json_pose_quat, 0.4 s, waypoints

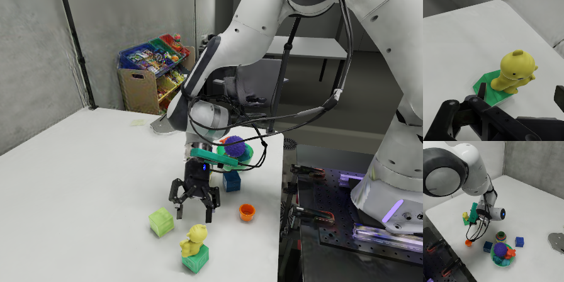R 478 155 111, -19 84 -51, 74 46 48, 87. Camera 326 550 640, 21 -81 -54, -97 -26 0
{"arm": {"position": [0.478, 0.155, 0.111], "rotation": [0.281, -0.318, -0.808, -0.409], "gripper": 0.087}}

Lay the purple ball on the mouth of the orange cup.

{"arm": {"position": [0.457, 0.006, 0.146], "rotation": [0.183, -0.471, -0.825, -0.254]}}
